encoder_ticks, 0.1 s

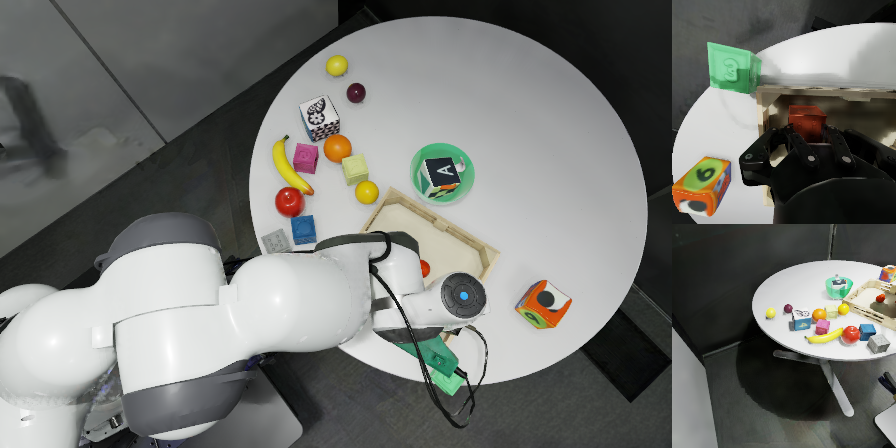R joints -25 40 -4 -110 5 150 -50, 548 -293 46, 1 0 -100, -32 95 0, 45. Camera 340 -255 1063, 18 24 -95, 78 -63 -1
1767,2499,2008,799,2102,3749,1482,45

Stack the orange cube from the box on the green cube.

1764,2394,1994,770,2093,3669,1486,4
